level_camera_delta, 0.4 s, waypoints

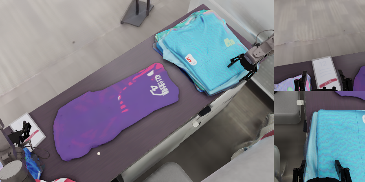R 399 896 509, -48 86 -18, -53 -12 84, 65. L -412 829 250, -41 58 70, 87 2 49, 70. Camera 943, 0 90 43, 100 0 0

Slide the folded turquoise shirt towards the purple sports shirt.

R499502500500500500499
